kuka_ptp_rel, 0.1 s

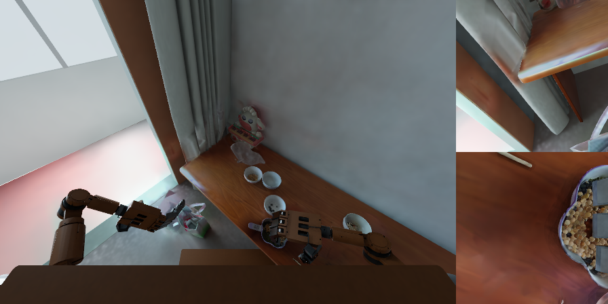R joints 91 -48 -116 -81 119 51 -104, 248 -305 74, -29 -39 -87, -90 -21 39, 80, tips -132 -41 140, -181 -132 130, -160 -163 125, -135 -188 112. L joints -84 -76 -118 91 -59 -114 2, 447 395 112, 91 31 -26, 32 -95 -1, 121, tips -131 38 143, -216 178 107, -191 209 105, -162 233 93. Torso joints 556. Base. Camera 89 2 880, 68 0 -73, 0 -100 0

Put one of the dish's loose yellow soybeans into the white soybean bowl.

R: PTP_REL {A1 0.08, A2 -0.09, A3 -0.01, A4 0.21, A5 0.01, A6 0.00, A7 -0.17}
R: GRIP(79.9)
